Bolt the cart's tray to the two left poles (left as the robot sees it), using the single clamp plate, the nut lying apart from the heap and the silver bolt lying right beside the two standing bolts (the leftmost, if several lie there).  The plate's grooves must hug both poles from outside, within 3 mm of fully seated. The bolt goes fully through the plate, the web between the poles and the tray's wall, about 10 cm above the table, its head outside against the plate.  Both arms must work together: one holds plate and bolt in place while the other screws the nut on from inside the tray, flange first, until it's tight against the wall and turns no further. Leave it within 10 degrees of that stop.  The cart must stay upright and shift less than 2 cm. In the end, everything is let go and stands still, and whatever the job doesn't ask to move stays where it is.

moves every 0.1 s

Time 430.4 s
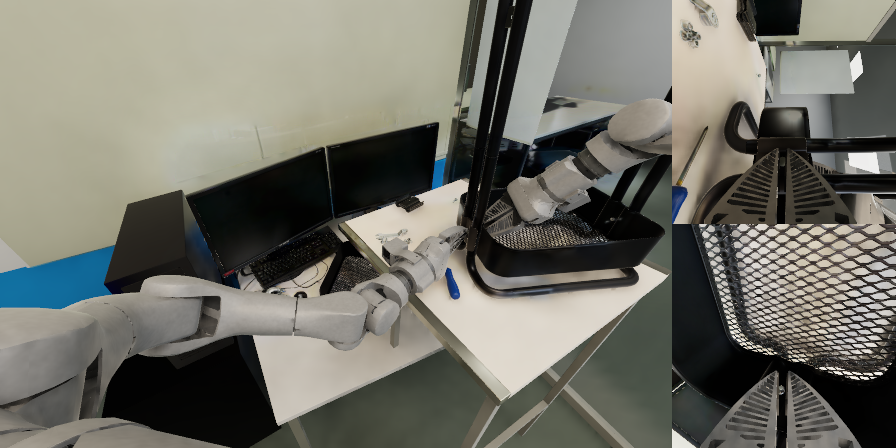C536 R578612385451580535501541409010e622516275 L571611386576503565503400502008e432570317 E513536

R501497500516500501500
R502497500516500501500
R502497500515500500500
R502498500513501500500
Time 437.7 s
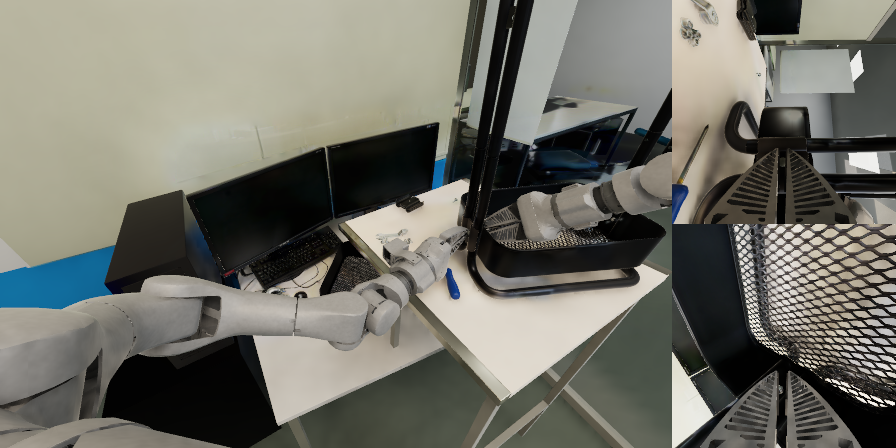C536 R579612384451566557502566425010e629518261 L572611386576504565503400502008e432570317 E513536

R498496501506501501500
R499498501504500501500
R499499501
R498499501
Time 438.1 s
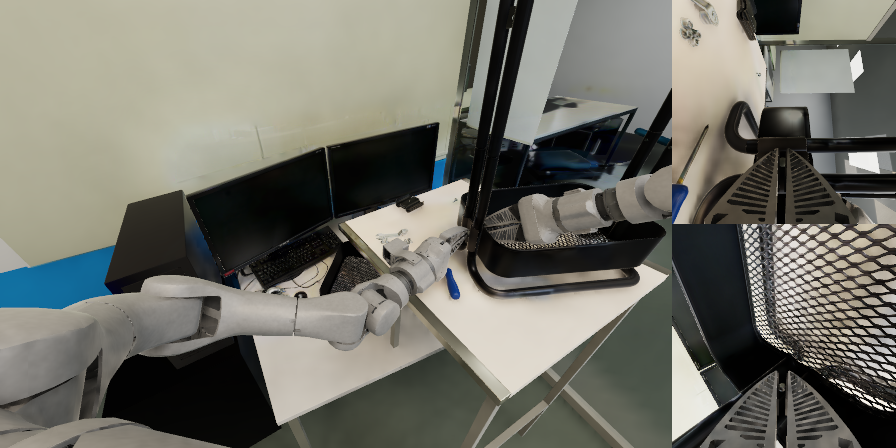C536 R579611385451563560501570428010e630520258 L572611386576504565503400502008e432570317 E513536

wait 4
R499499500
R499498500
R499497500
R499498500
R499498500
R499498500500500500496
R499498500
R499498500
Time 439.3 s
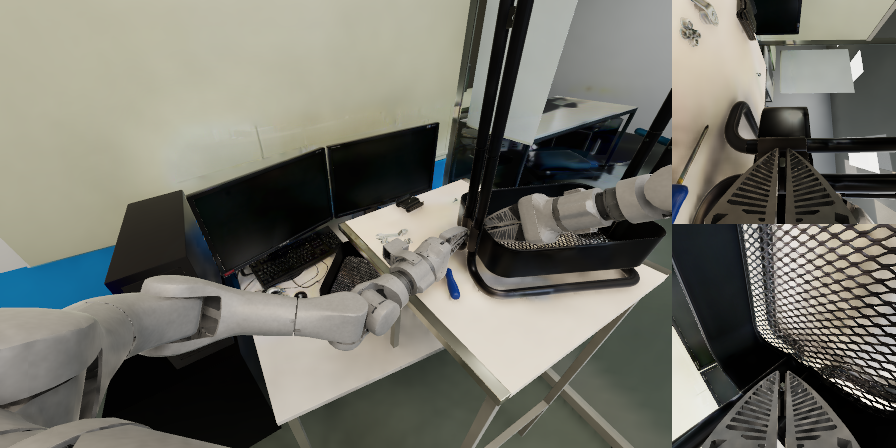C536 R579611385451563560501569428007e630520258 L572611386576504565503400502008e432570317 E513536

hold
hold
R498498500499500501506
R497497501497500500500 L501500501
R498497501
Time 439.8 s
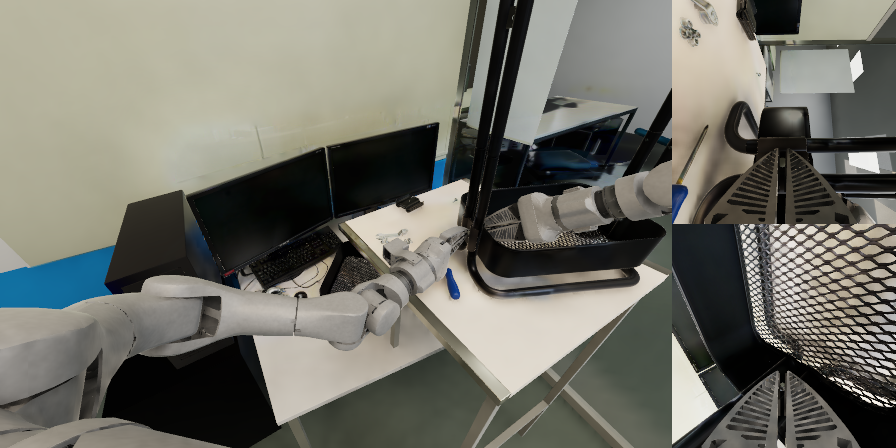C536 R579611385452565559501568426007e630519258 L572611386576503565503400502008e432570317 E513536

R497497501496499500500e498501505
R496496501493500501500e496500510 L501500500
R496497501495500501500
R495497502493499500500
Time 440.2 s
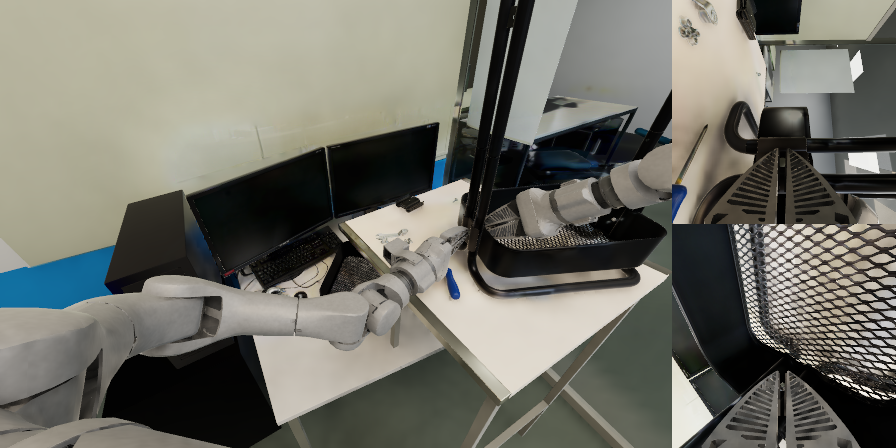C536 R579611385452570553501561421007e629519261 L572611386576503565503400502008e432570317 E513536

R495496502490499501500
R495497502489499501500
R495497502489499500500
R495496503489499500500
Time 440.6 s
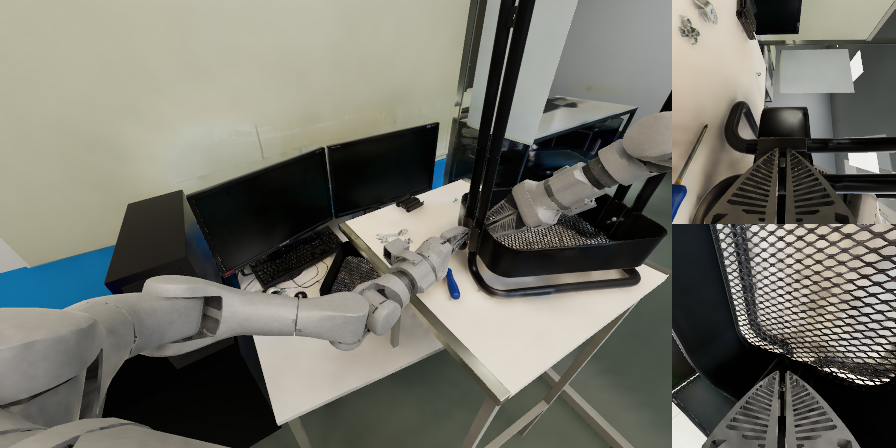C536 R579611385452578540501547412007e625518269 L572611386576503565502400502008e432570317 E513536

R495496503489500501500
R495497503489500501500
R495497504489500500500
R495497504490500500500
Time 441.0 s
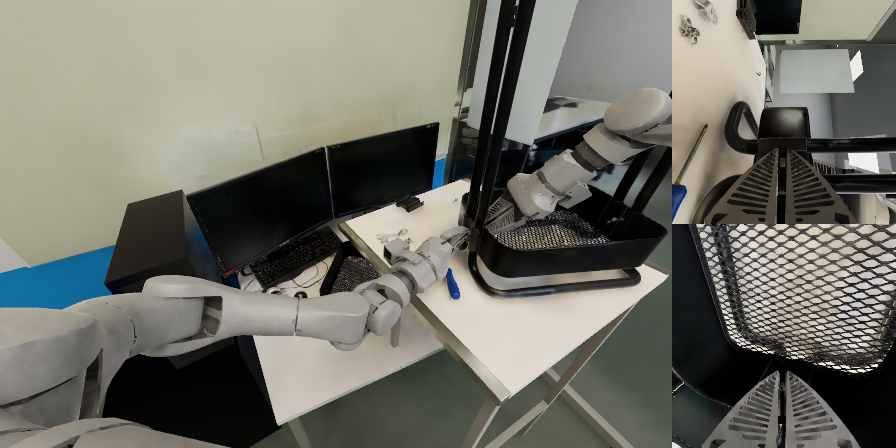C536 R579611384452584526501531405007e620519278 L572611386576503565502400502008e432570317 E513536

R494497503492500501500
R495497504494500501500
R495497503496500501500
R494497503
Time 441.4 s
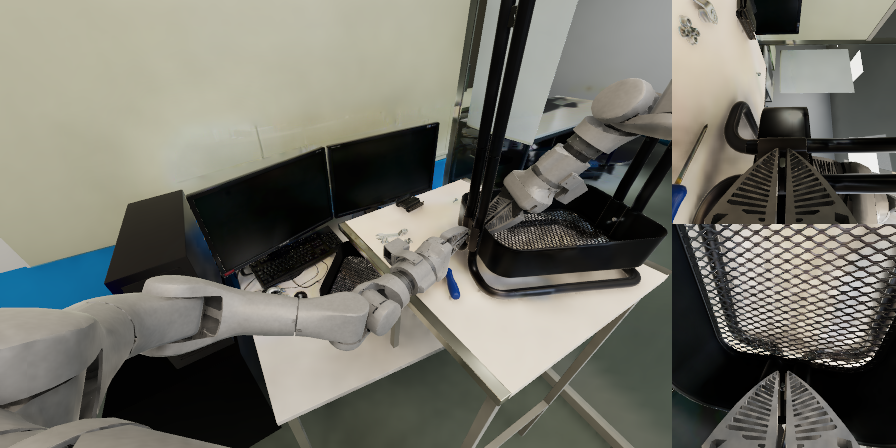C536 R579611384453586519502522403007e615522284 L572611386576503565502400502008e432570317 E513536

R495497504
R495496503
R495496503
R495496503
R495496503
R495496503
R495496503
R495496503
R495496503
R495497502 L499500500
R496497501 L498500500
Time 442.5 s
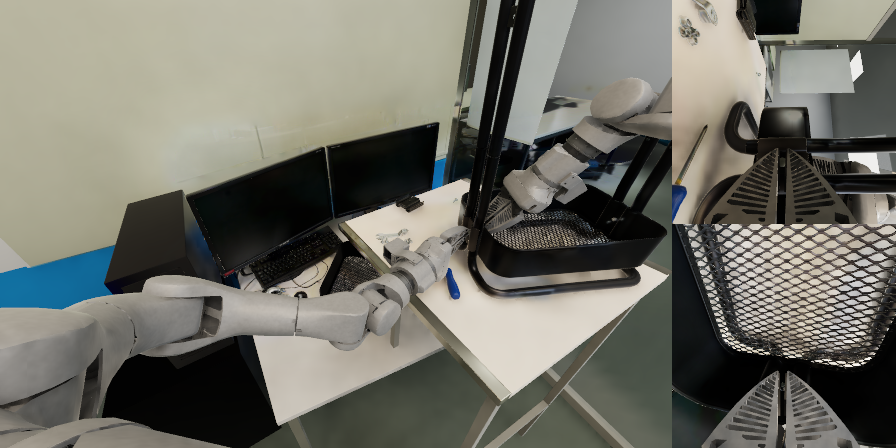C536 R579611385452586519501522402007e615522284 L572611386576503565503400502008e432570317 E513536

R496497500500500502514 L498500500
R498497499500500501505
R498497499
R499498500502499501500
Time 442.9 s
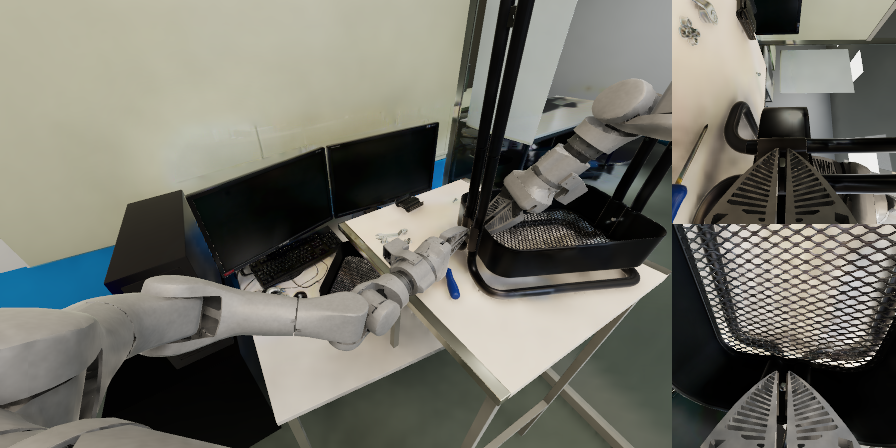C536 R579611384452585519501523403010e616522284 L572611386576503565503400502008e432570317 E513536

R500498500504499501500
R500497500503500501500e503487495
R500497500507500500500e508481488
R498495503513499500500
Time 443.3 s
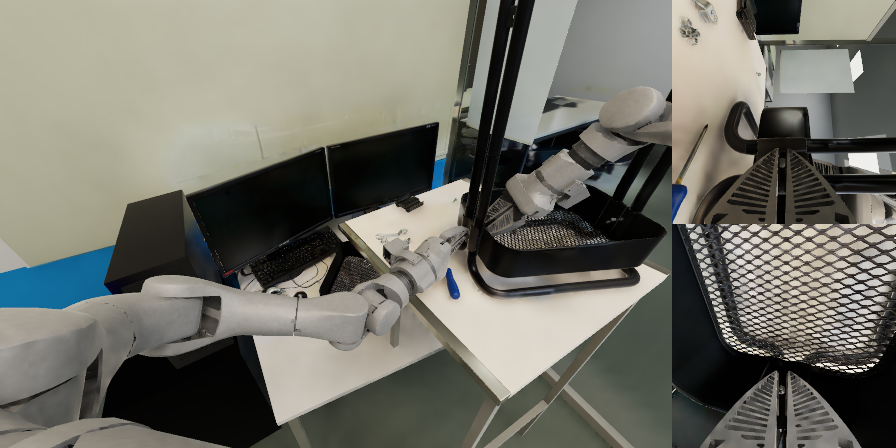C536 R579612384452584526501530405010e619518280 L572611386576503565502400502008e432570317 E513536

R499494501515499501500
R500495500515500501500
R499494501516500501500
R499494501516500501500
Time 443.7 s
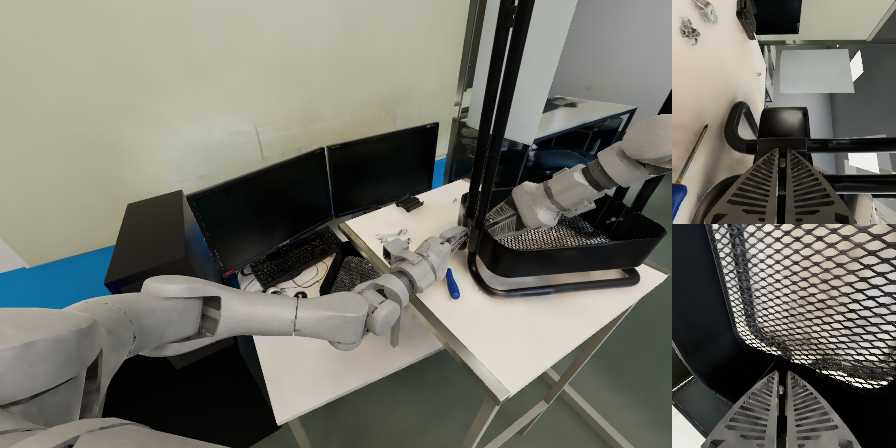C536 R579612384451576543502550414010e625515269 L572611386576503565502400502008e432570317 E513536

R499494502515500501500
R499495502514500501500
R499495501512501501500e511514478
R499496501510501501500e510516480
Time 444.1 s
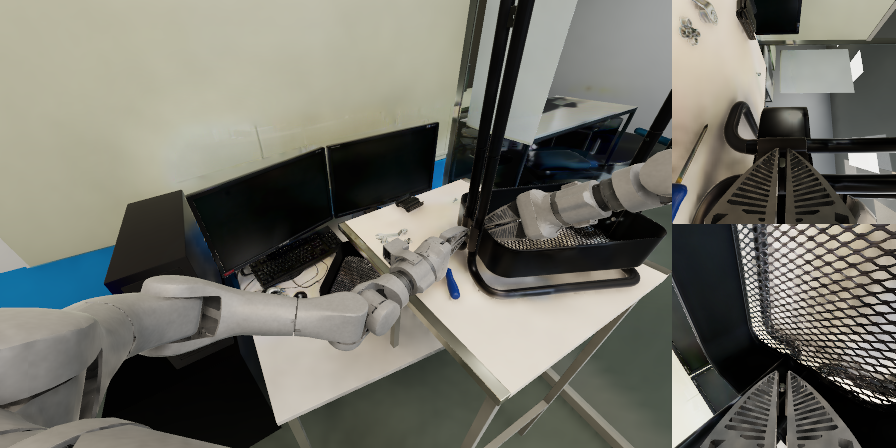C536 R579611384451567557502566425010e629517261 L572611386576503565502400502008e432570317 E513536

R500498501506501502500
R499499501504500501500
hold
hold
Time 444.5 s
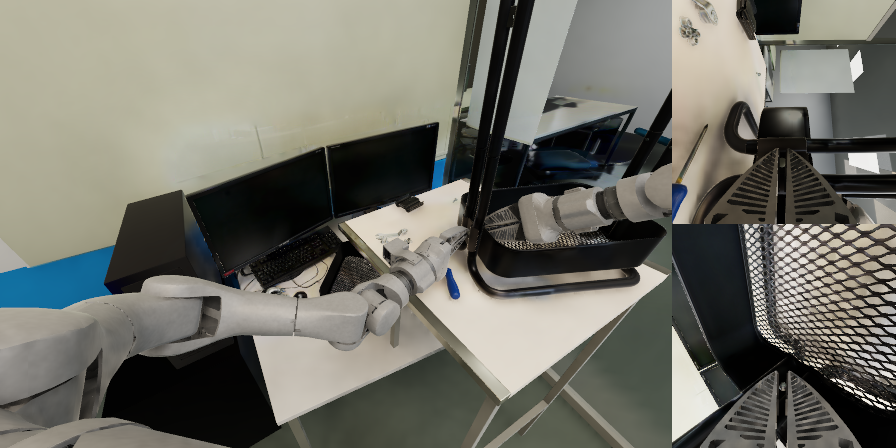C536 R579610385451563560502569428010e630520258 L572611386576503565502400502008e432570317 E513536

hold
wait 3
R499499499
R499499498
R499499499
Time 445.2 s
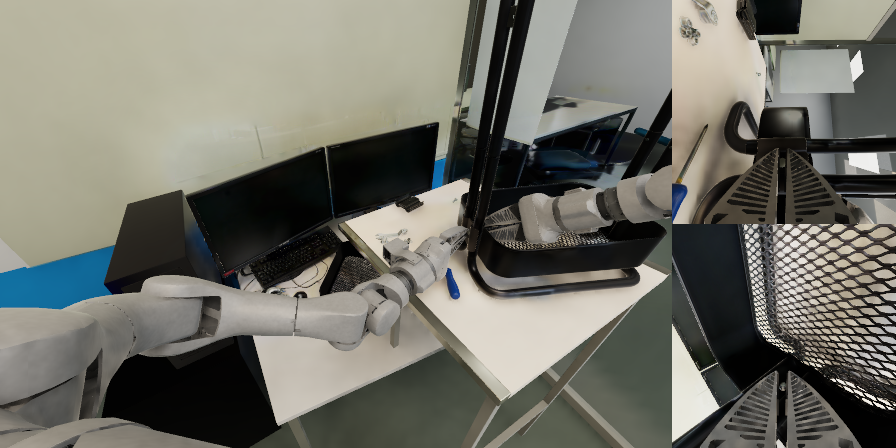C536 R579610385451563560501570428010e630520257 L572611386576503565503400502008e432570317 E513536

R499499499
R499499499500500500496
hold
R499498500
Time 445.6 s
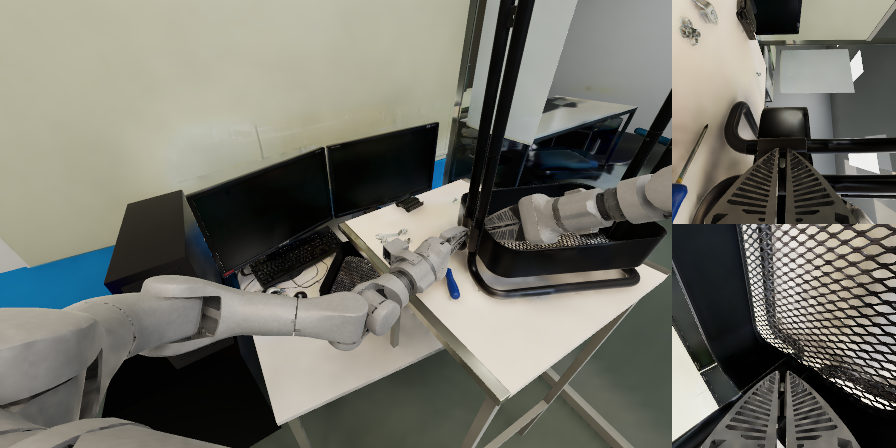C536 R579611384451563560501569428007e630520257 L572611386576503565503400502008e432570317 E513536

R499498500
R499498500
R498497500499500500500
R497497501497500500500 L501500500
R497497501
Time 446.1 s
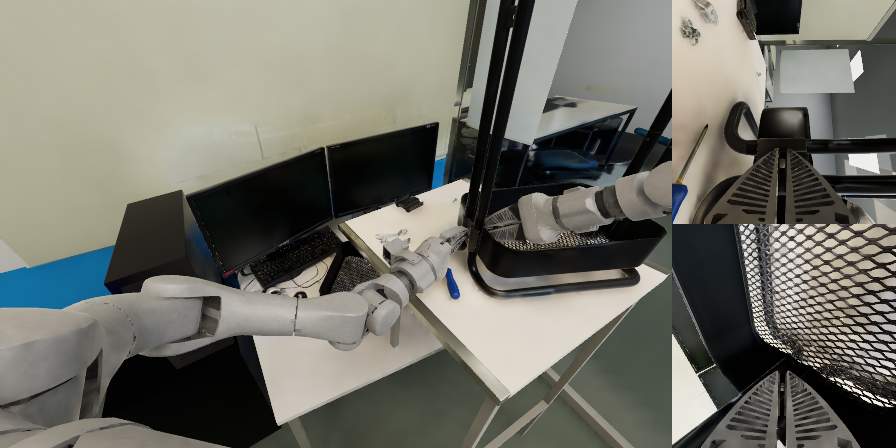C536 R579611384452565559501568426007e630519258 L572611386576504565503400502008e432570317 E513536

R497496501496499500500e498502505 L501500500
R496496501493499501500e497500509 L502500500
R496497502495500501500
R496496502494500500500
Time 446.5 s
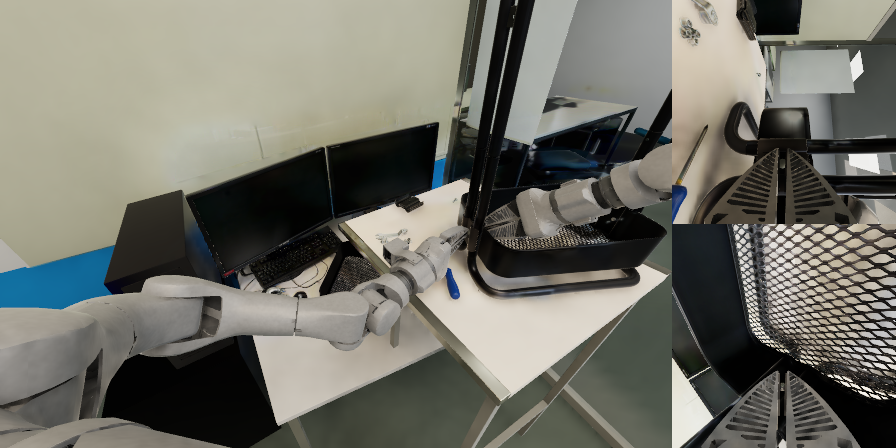C536 R579611384452570553501561421007e629519261 L572611386576504565503400502008e432570317 E513536

R496496502490500501500
R496496502489499501500
R495496503489499500506
R495496503489499500500
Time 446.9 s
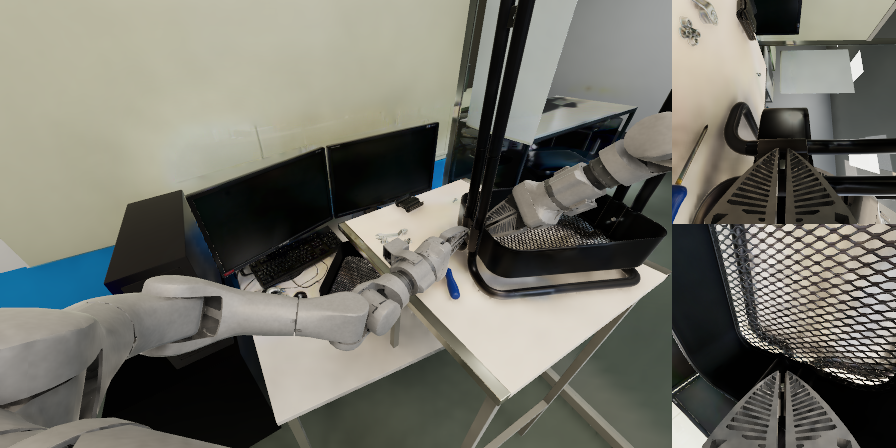C536 R579611384452578540501546411006e625517269 L572611386576504565503400502008e432570317 E513536

R495496503489499500500
R495496504489500501500
R495496504489500501500
R495497504491500501500
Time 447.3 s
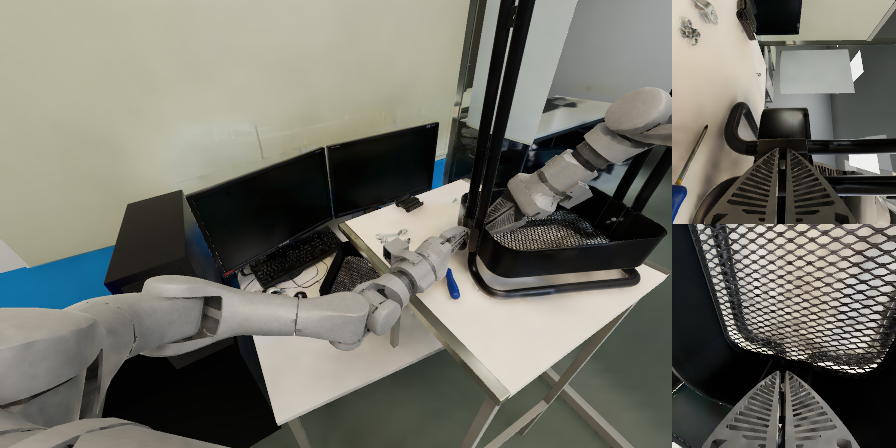C536 R579611384452584526501531405005e620519278 L572611386576504565503400502008e432570317 E513536

R495497504492500501500
R494497504494500501500
R494498504496500501500
R495497503
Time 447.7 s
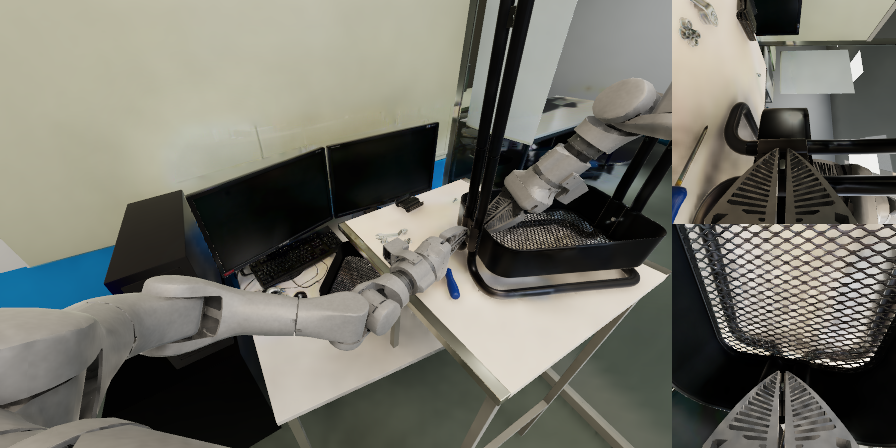C536 R579611384452586519502522403004e616522284 L572611386576504565503400502008e432570317 E513536

R495497503
R495497503
R495497503
R495497503 L501499499
R495496503 L501499499
R495496502 L502500499
R495496502 L502500499
R495497502 L501499499
R495497502 L501499499
R495497502 L501499499
R496497501 L500499499
R497497500500500501514 L499500499
R497497499500500501508
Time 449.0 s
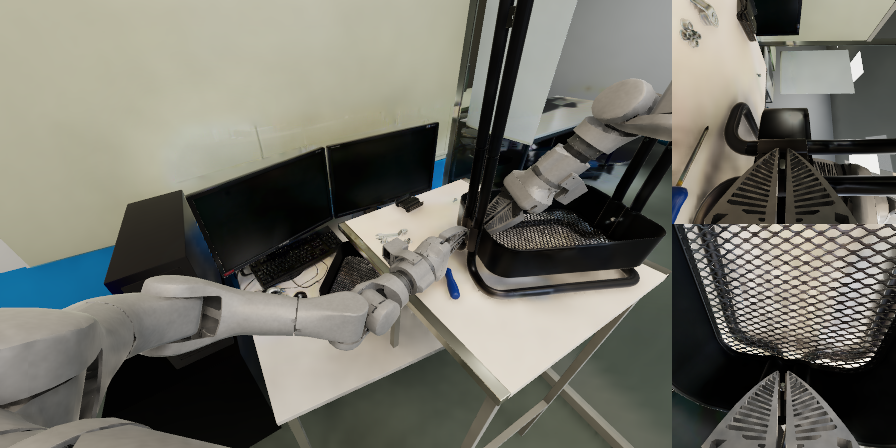C536 R579611384452586519501522403009e616522284 L571611386576504565503400502008e432570317 E513536

R498497500
R500497500502500501500
R501497500504500501500e504487494
R500497500503499500500e502486496
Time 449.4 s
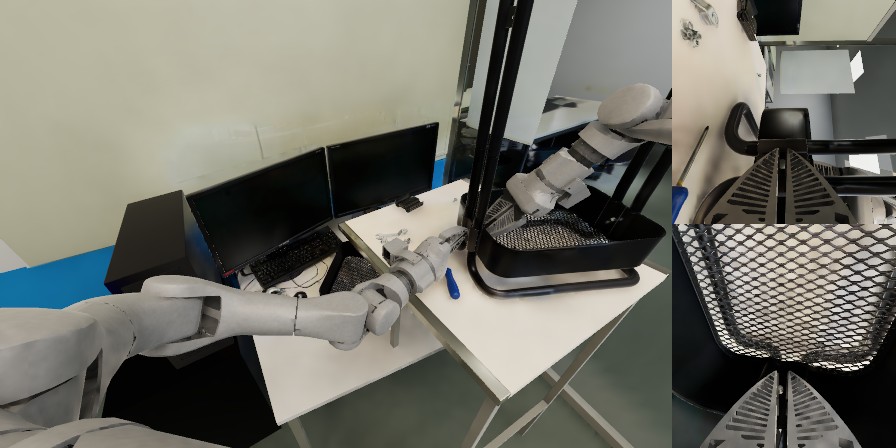C536 R579612383451585521501524403011e617520282 L571611386576504565503400502008e432570317 E513536

R498494503508499500500
R498494505513500501500
R500494501515500501500
R500494501515500501500
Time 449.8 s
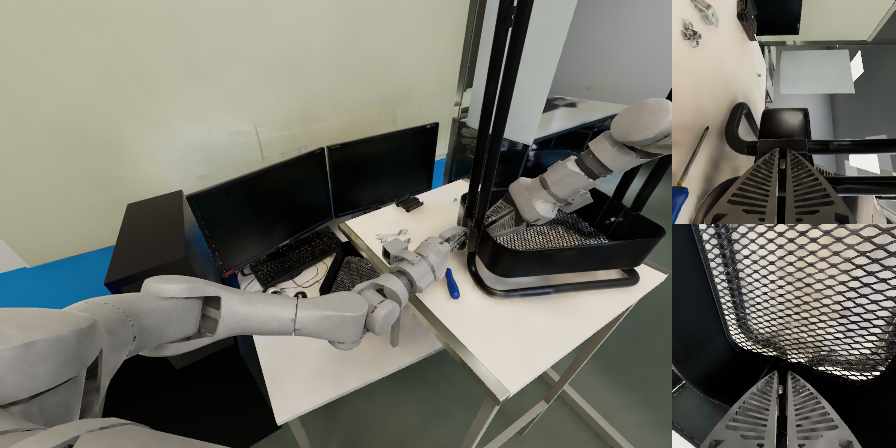C536 R579612384451580535501540408011e622515274 L571611386576504565503400502008e432570317 E513536

R500494501516500501500
R500494502516500501500
R499494502515500501500
R499495502514500501500e514513474
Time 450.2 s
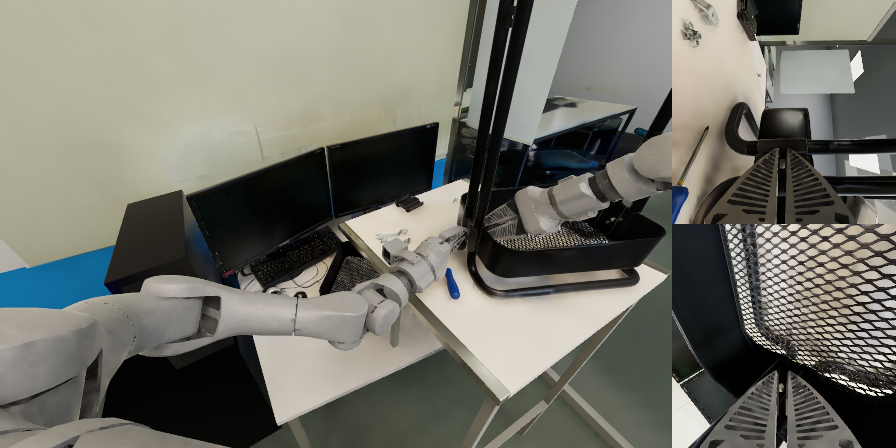C536 R579611384451571551503559420011e627515265 L571611386576504565503400502008e432570317 E513536

R500496501512501501500e512516476
R501498500510502502500
R500499500506501501500
R500499500503500500500
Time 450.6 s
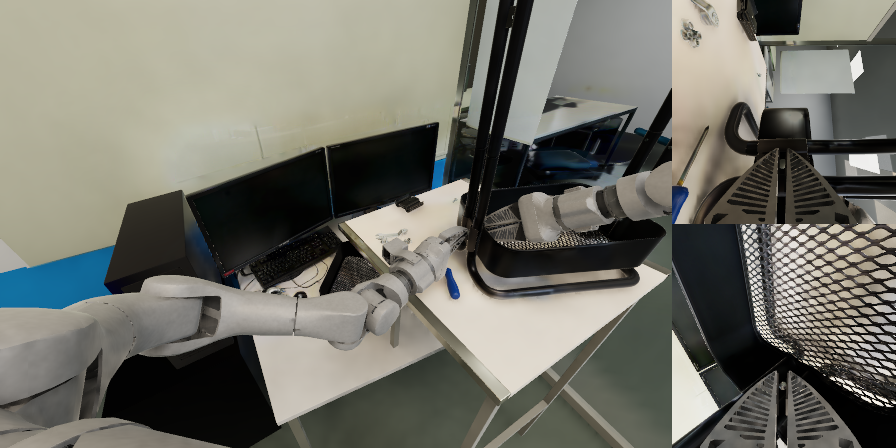C536 R578610384451564559501569427011e630519258 L571611386576504565503400502008e432570317 E513536

hold
R499500500e502507496
R499500500e502506496
R500500500
